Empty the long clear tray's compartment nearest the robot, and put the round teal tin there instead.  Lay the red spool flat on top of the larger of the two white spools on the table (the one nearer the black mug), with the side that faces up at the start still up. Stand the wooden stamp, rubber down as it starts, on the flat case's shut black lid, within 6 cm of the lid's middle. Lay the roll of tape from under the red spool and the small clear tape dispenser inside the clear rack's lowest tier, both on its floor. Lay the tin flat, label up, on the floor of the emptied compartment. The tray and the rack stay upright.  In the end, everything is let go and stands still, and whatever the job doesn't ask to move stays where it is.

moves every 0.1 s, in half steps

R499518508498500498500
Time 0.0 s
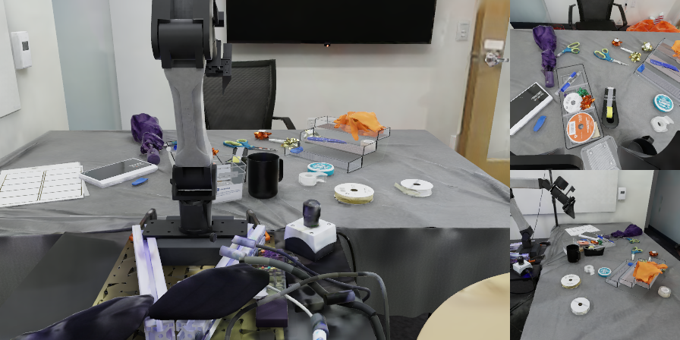C518 R468553546499568573600500502073

R498538516494500497500
R498576531487502496493
R497616543479504493493
R497658551472504489485
R495676553470506488491
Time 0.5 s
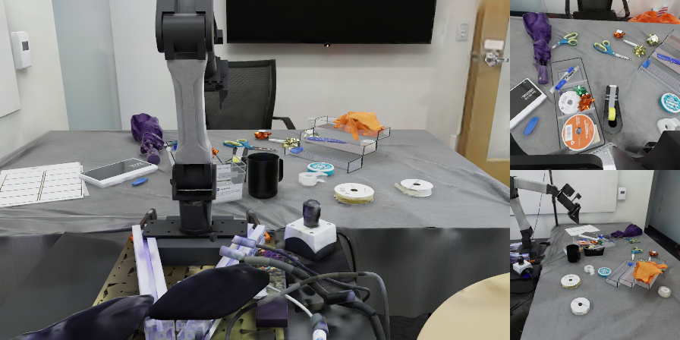C518 R467567554501573568600497502054

R499662553474506487494
R501642552480506488506
R501608542487506492500
R502584532491506493500
R500550518495504495500
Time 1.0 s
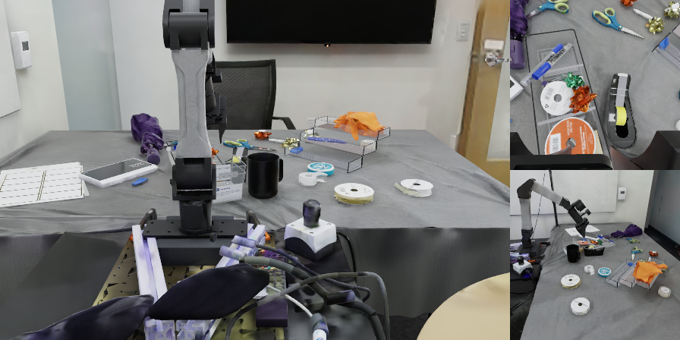C518 R467590562506581558600492501054

R499528510497504496500
R499518504
R498518502
R500518498
R500520498
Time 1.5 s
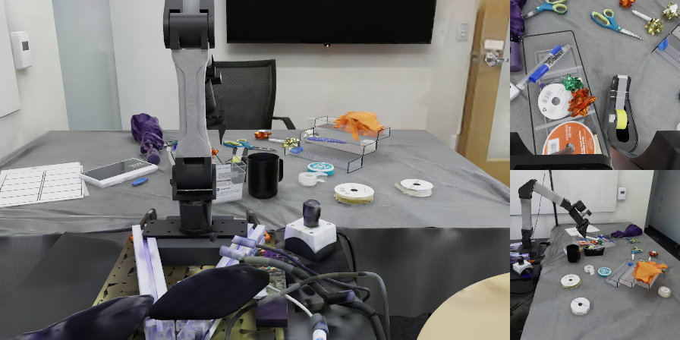C518 R467591563507581559600491500054

R497518496
R500514498
R500506498
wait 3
R497516496496500499500
R497530494492500499500
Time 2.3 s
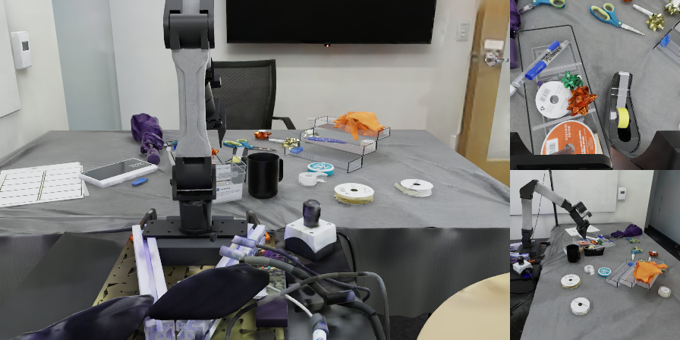C518 R467593563508582557600490500054

R495546493486500498500
R495548491486500498500
R495542491488500500500
R495524495492500499500
R497518494494500501500
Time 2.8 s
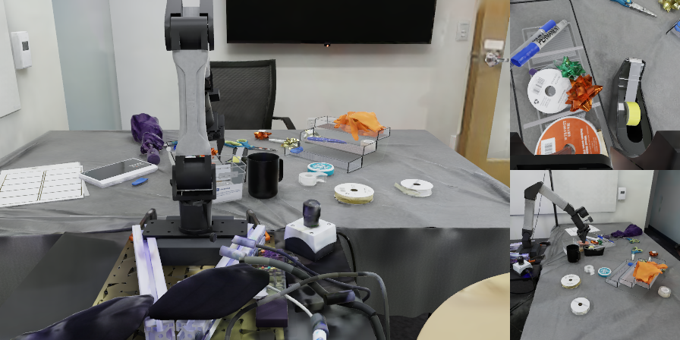C518 R466602561509586550599489501054

R499516496494500501500
R499518494494500501500
R499516496
R499514496494498501500
R499516494
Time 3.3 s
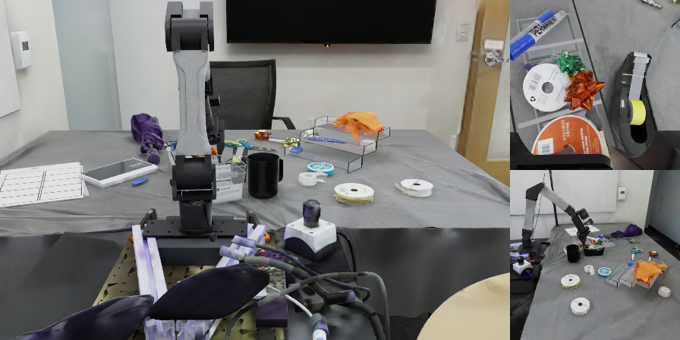C518 R466605560509588547599489501054

R499516494494498501500
R499512496
R499508496
R500504498
hold
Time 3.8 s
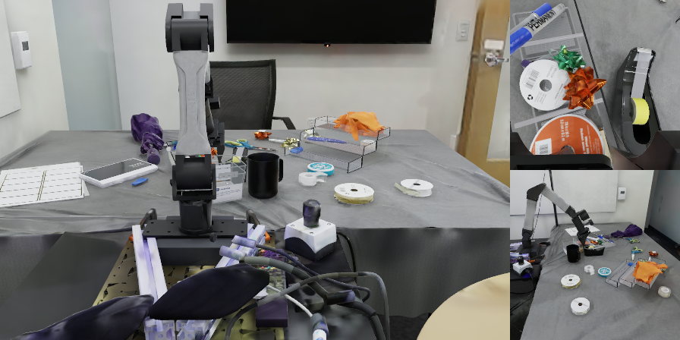C518 R466606560509589545599489501054

hold
R498500498498498500468
R498500498498498500468
R500502498498500500481
R499502496498500500484
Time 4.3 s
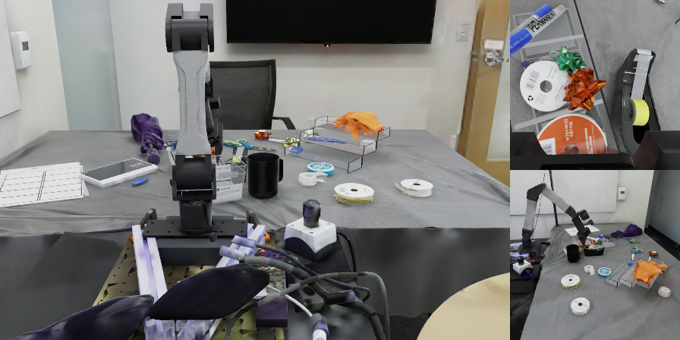C518 R466606560509589546599489501039

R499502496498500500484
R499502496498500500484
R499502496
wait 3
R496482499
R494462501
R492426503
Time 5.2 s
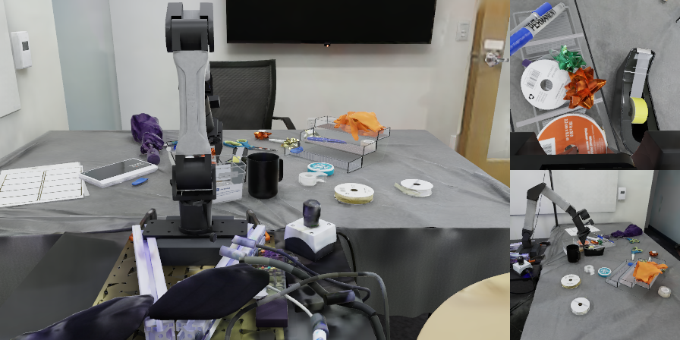C518 R466604560509590543599489501039

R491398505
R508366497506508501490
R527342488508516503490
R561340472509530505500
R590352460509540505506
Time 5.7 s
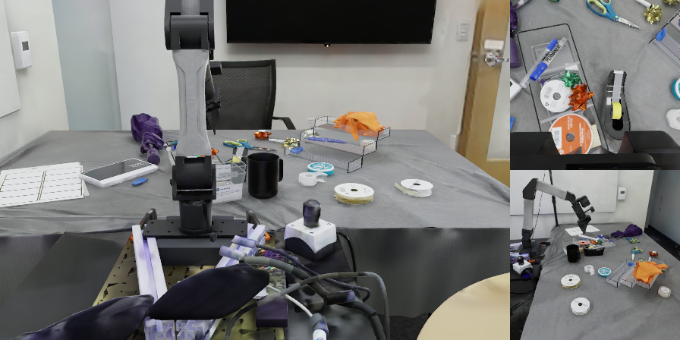C518 R469580562511588547599491495023

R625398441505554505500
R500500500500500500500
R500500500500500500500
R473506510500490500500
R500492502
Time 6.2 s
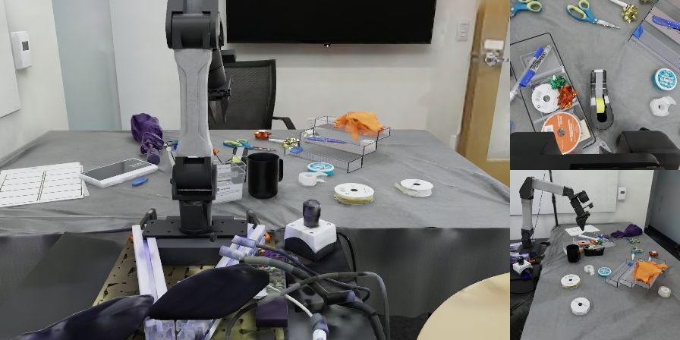C518 R475575560513588546599492486022

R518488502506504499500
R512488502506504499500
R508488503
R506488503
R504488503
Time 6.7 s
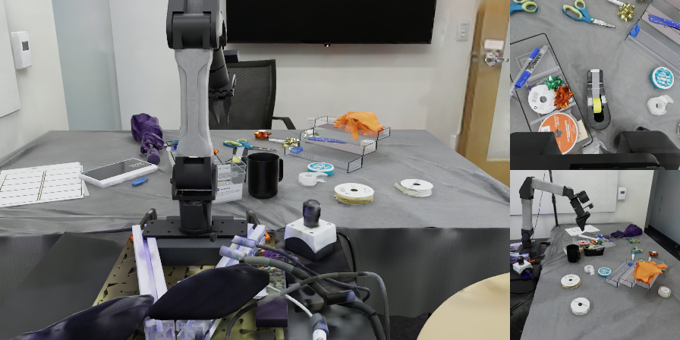C518 R476575560514588545599492485022

R503488504
R503488504
R503490504
R502494502
hold
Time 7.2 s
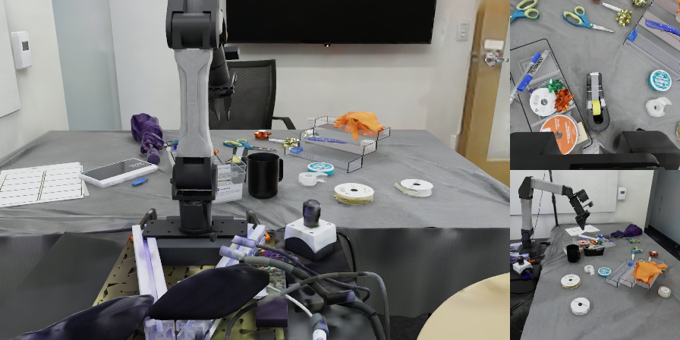C518 R477573560514587548598493484022

hold
R500504498
R492516501502494500506
R484530504504488499506
R471556506508478501515
R459572511512470502511
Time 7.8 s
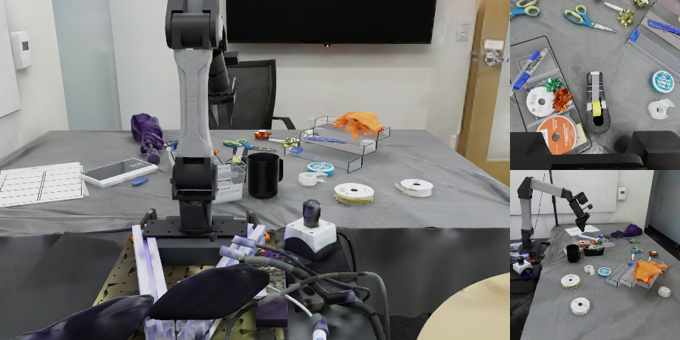C518 R477579560514586550599492487036

R450576519517466504521
R441572530523462505514
R448550537525466505508
R456534536523470505500
R468512534519478504500
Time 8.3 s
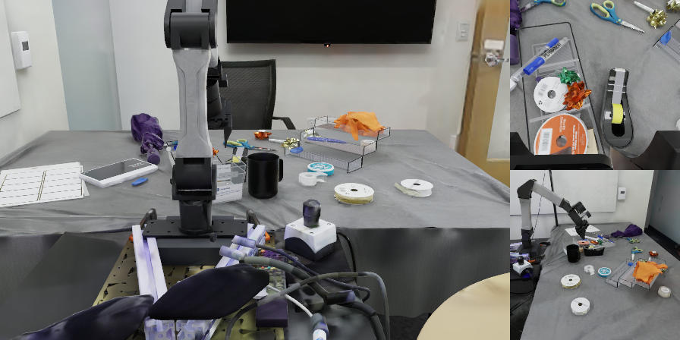C518 R470592561503582557600494503054

R475504525512486502500
R479506513506490503500
R482510502500492502500
R483514496498492502500
R485514494496492503500
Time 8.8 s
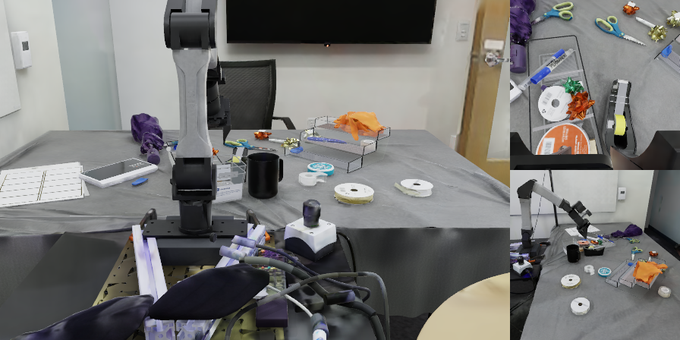C518 R469591564501578562600494506054

R487514494496494503500
R491510495
R496510497
R498508498
R500508498
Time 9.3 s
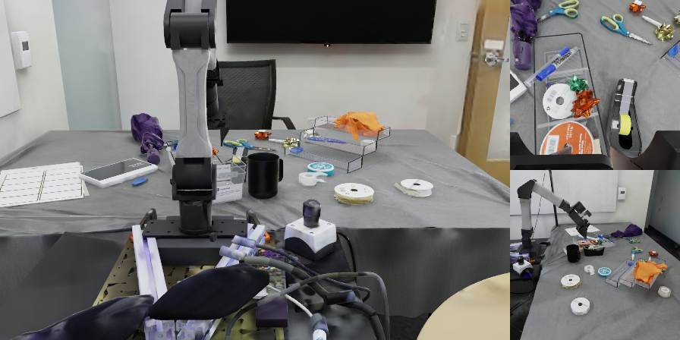C518 R467592564499579562599495509054

R500506500
R500506500
R500506500
R502506500
R502504500
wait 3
R494516497496498499500
R485528496492498497500
R483532494490498497500
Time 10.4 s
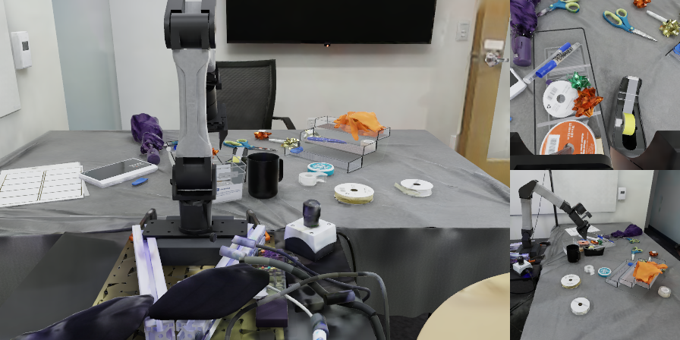C518 R466595563498581559599495510054

R489530493490498499500
R497522494492500499500
R503518496494502499500
R503516496494502499500
R502512498
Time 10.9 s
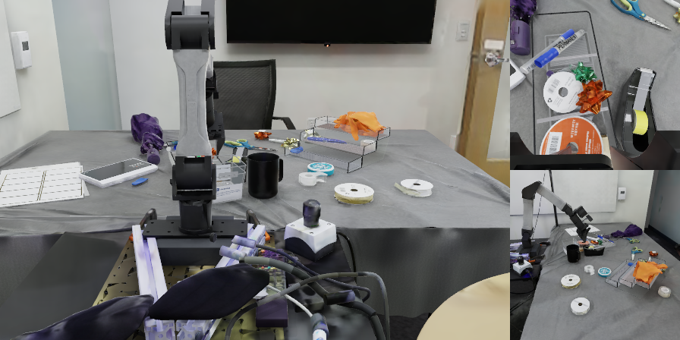C518 R464600562497584555599495512054

R502510498496502499500
R504512497496502499500
R504514497494502499500
R502510498
R502504500
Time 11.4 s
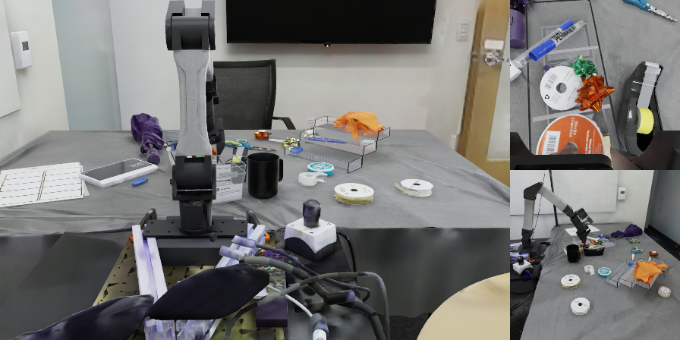C518 R464604561498585552599496512054

R502496502
R502494502
R502494502
R502494502
R502494502
R502494502
R503494504
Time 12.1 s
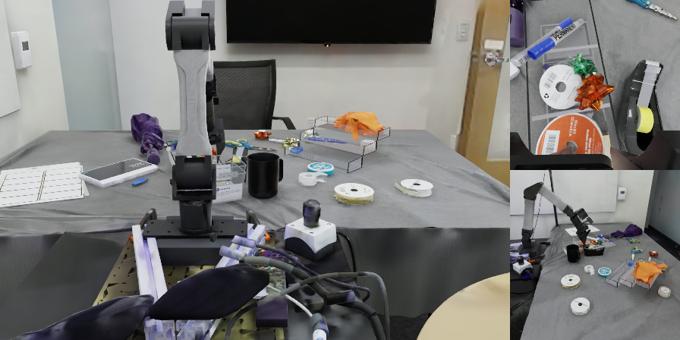C518 R465604561498586551599495512054

R501494504
R500496502
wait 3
R500506498
R500512498496500501500
R502518498
R501522496494500501500
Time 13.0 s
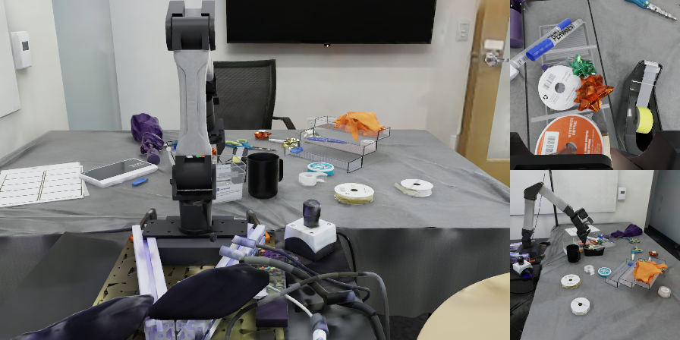C518 R465604561498586551599495511054

R501526496494500501500
R501524496494500501500
R502518498
R502512500
R502506500
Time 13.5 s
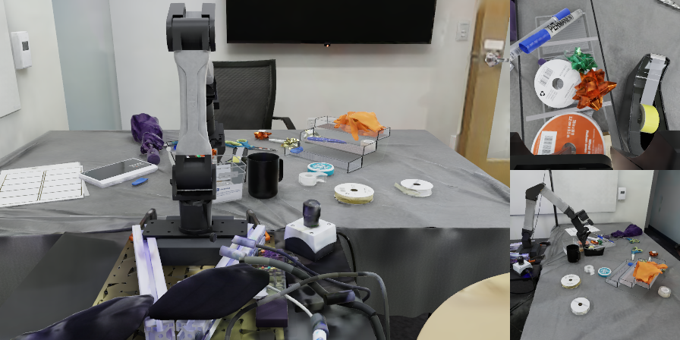C518 R465607560499588548599495511054

R500506502
R500504502
hold
hold
R498500502500500500468
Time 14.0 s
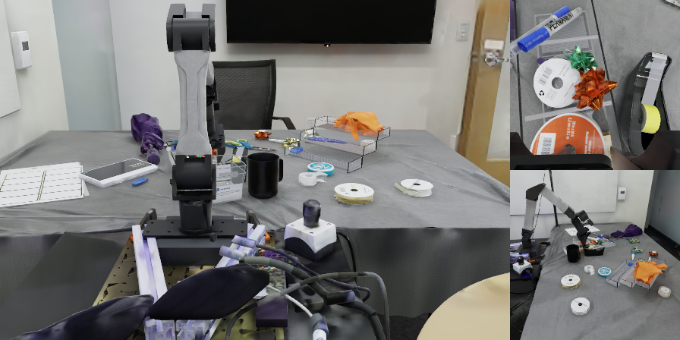C518 R465607560499588548599496511048

R498500502500500500468
R500500500500500500481
R500500500500500500483
R500500500500500500483
R500500500500500500484
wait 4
R502484500
R502466498
R502442498
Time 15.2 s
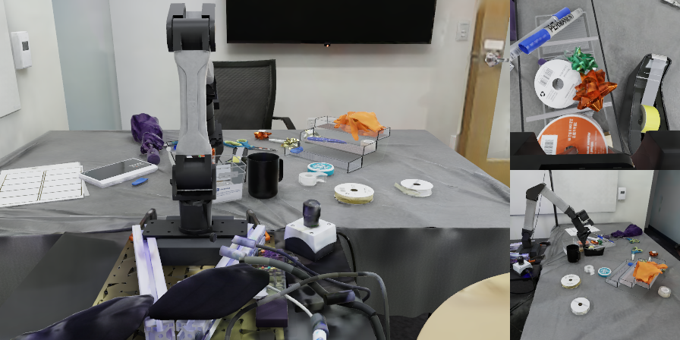C518 R465606561498588547599496511039

R502422498
R502412498
R501408496
R501432492
R500456488
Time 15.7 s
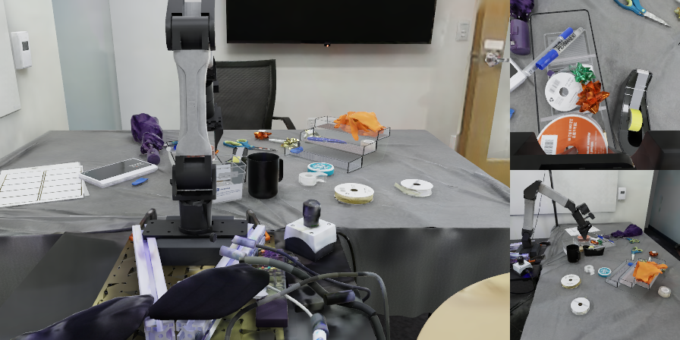C518 R465595563498588548599496511039

R502476484
R502480486
R501478490
R501478494
R501478496
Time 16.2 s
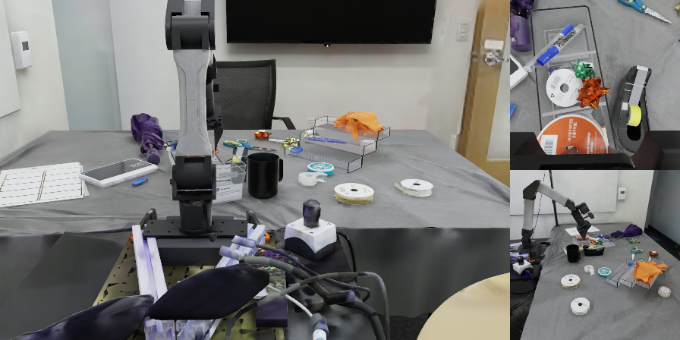C518 R465594561498588547599496511039

R500484498
R500492498
hold
R500506498
R500504498
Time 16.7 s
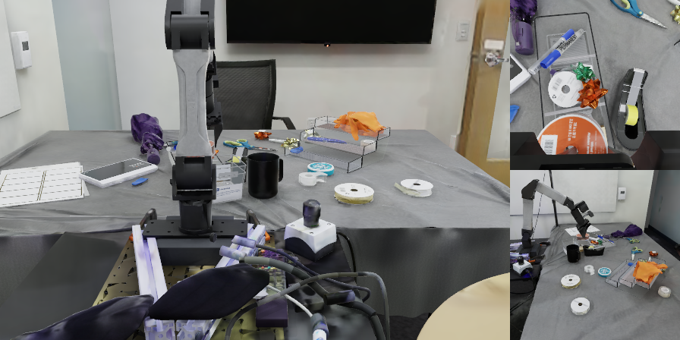C518 R465592561498588548599496511039

R500504498
R500504498
R500504500
R500504498
R502504500
R500504500
R500504500
R500504500
R500504500
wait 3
R500504500
R509486495500504500490
R519470491500508500490
R542442484502518502490
R564412482504528503490
R600396475510542503490
R623396468512552502490
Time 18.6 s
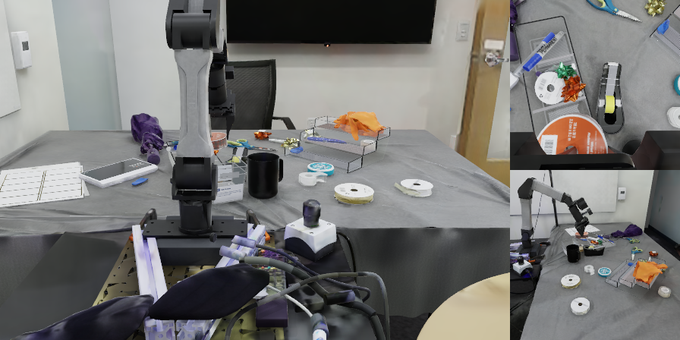C518 R476583557504588548600497497039

R639428452508560501490
R646460445504564501490
R646478445504564501490
R644486445504564501490
R644492445506562501490
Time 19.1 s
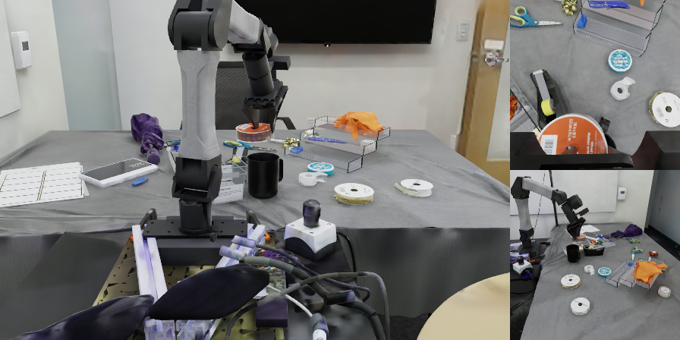C518 R507578547523587544590499456039

R642498445506562499490
R641514449508560499490
R640532458508558499490
R637560466508556499490
R631580469508552499490
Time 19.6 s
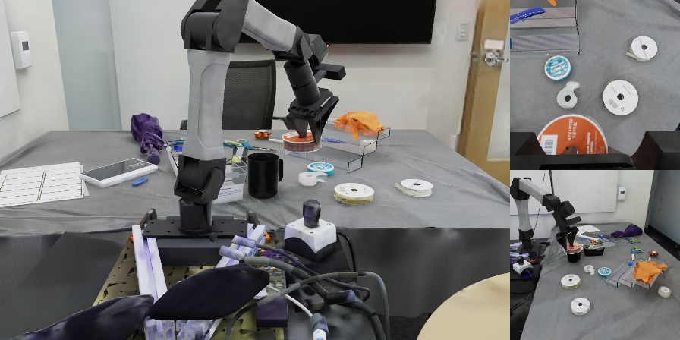C518 R535583535537586534566502425039

R616582475508546497490
R604576480507540495490
R586554491509532493490
R570540497509526493490
R545520502507518493490
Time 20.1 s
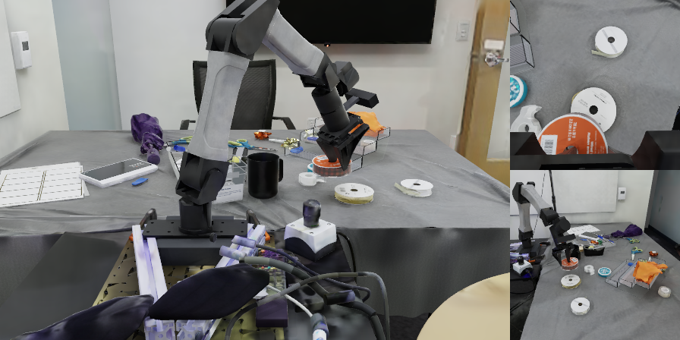C518 R551596530544586527548503412039

R527510505505512493490
R517504506503506496490
R513502504503504496490
R510504503
R508504503
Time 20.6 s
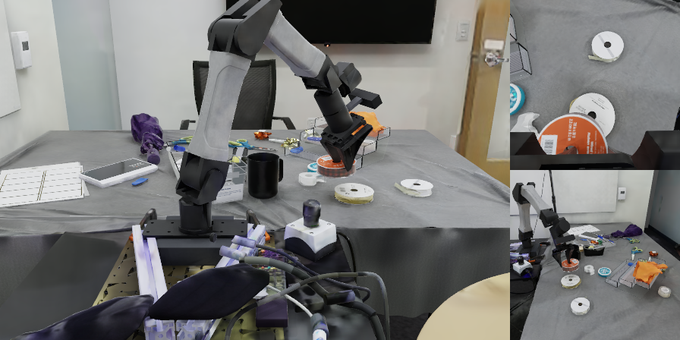C518 R553596531546584528546504411039

R506506499
R504508497
R501508496
R499506496
R499502496
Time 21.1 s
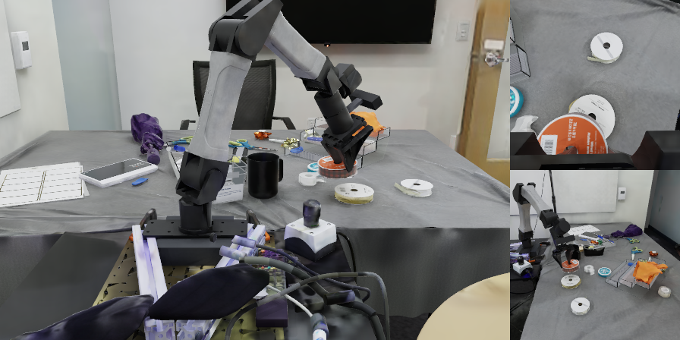C518 R554597531547584527545504411039

hold
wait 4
R516510498496500503490
R531522494495500507490
R548532494493500507490
R550526498493498507490
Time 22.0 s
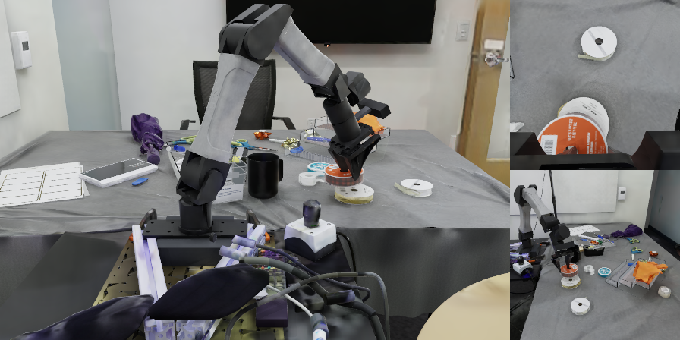C518 R559603529545586523542502409039

R541516503497494504490
R531508508499492504490
R523504509499492504490
R515506510499494504490
R510506513500494502490
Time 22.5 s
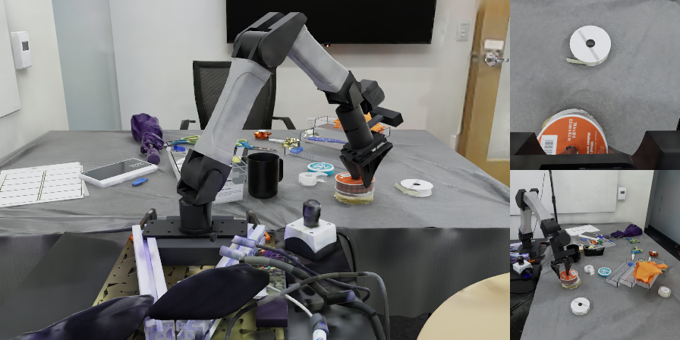C518 R564607528543588520542500409039

R506508511500494502490
R506508513502494502490
R508508515502494500490
R512504517504494499490
R512504517504494499490
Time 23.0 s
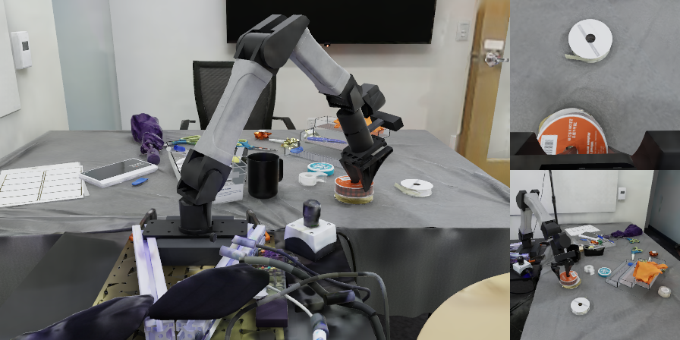C518 R564609528542589520542500409039

R510504517504494499490
R508502517504494497490
R508502517504494497490
R508502517502494498490
R508502515
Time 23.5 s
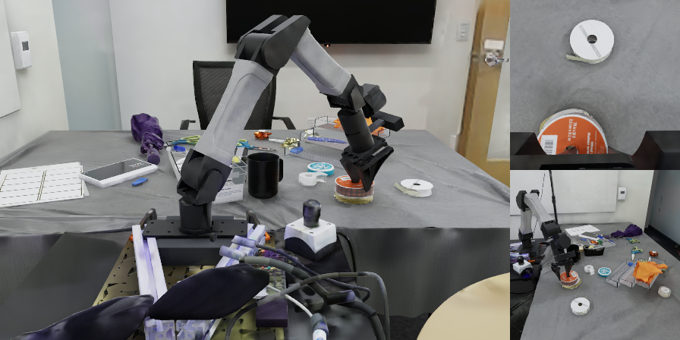C518 R565609528542589521543501410039

R508502515
R505502507
R505502505
R504502503
R504502503
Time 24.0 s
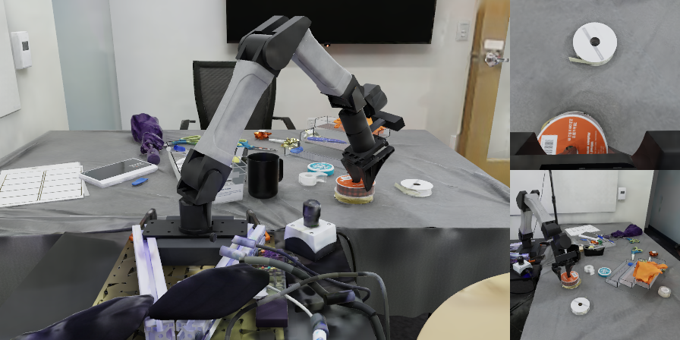C518 R565609529541588522545501411039

R504500503502502500518
R504500501502502500518
R502500502502502500516
R496498501
R494492499
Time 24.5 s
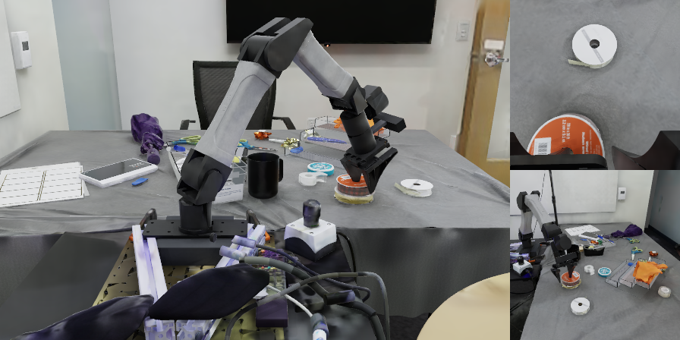C518 R567610530542588522544501410057

R494492497
R494492497
R494492497
R496492497
R496494497
R496492497
R496492497
R496494497
R496494497
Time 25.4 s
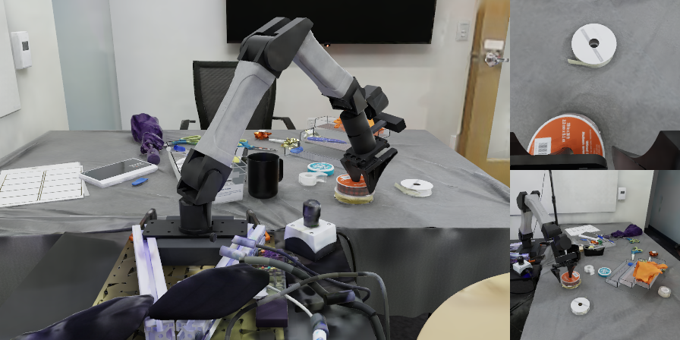C518 R566610530542588522544502410057

R498494498
R498494498
R500496500
hold
hold
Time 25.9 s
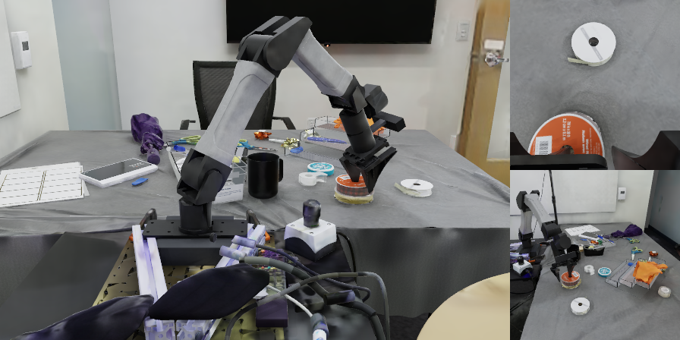C518 R566609529541588522544502410057

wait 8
R500484502
R496470501
R493448505500502498500
R489432511498504500500
R459446544494526501509
R431466574490546501509
